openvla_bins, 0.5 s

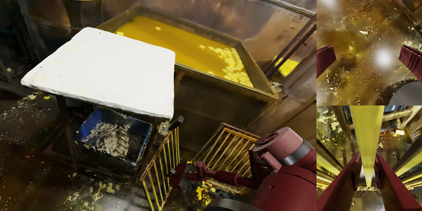R 68 503 1106, -68 24 69, 47 -58 66, 17. L -718 580 504, -52 24 82, 76 -30 57, 92. Base. Head -41 51. Camera 1140, 25 -67 -70

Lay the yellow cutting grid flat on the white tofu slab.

153 133 114 127 129 127 0 128 128 128 128 128 128 255 128 128 128 128 128
